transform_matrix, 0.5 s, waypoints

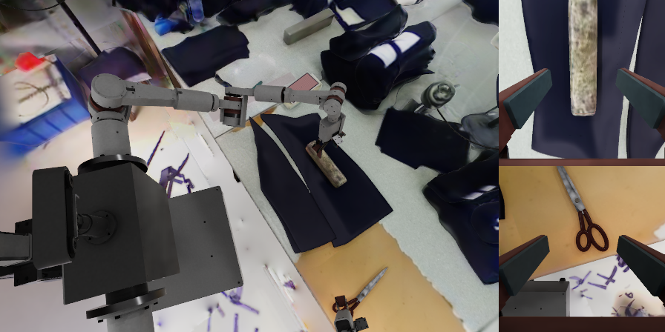R 614 -398 127, 38 0 -93, 0 -100 0, 78. L 751 162 116, 8 -27 -96, -95 -30 1, 74. Base. Camera 350 -135 1093, 8 31 -95, 97 -26 0
right matrix: 0.925 -0.002 0.379 0.614 -0.004 -1.000 0.003 -0.398 0.379 -0.004 -0.925 0.127; gripper: 0.078
left matrix: 0.296 -0.952 0.076 0.751 -0.913 -0.305 -0.271 0.162 0.282 0.011 -0.959 0.116; gripper: 0.074
base: 0.000 0.000 0.000

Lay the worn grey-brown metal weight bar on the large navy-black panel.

right matrix: 0.926 -0.001 0.378 0.614 -0.003 -1.000 0.003 -0.398 0.378 -0.003 -0.926 0.127
left matrix: 0.294 -0.953 0.076 0.750 -0.912 -0.304 -0.276 0.162 0.286 0.012 -0.958 0.124
base: 0.000 0.000 0.001
